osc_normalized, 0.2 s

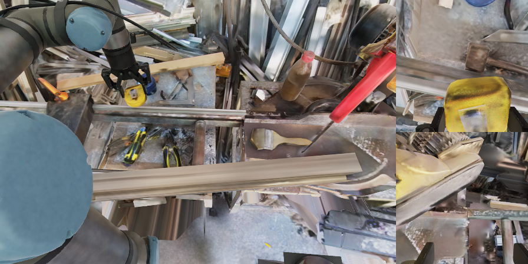R 382 -682 414, 47 1 -88, 3 -100 0, 87. L 509 262 177, -20 -5 -98, 24 -97 0, 69. Camera 73 -5 752, 46 7 -88, 7 -100 -4

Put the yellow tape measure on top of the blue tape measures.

[0.000, 0.000, 0.000, 0.000, 0.000, 0.000, -1.00, 0.426, 0.061, -0.086, 0.000, 0.000, 0.000, 0.35]
